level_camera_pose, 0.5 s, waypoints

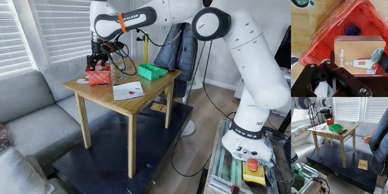R -269 303 813, -20 97 12, -49 1 -87, 71. Camera 375, 1 51 86, 100 -2 0
R433576453480597512451501413071

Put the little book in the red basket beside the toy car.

R433581453477597513451500413032
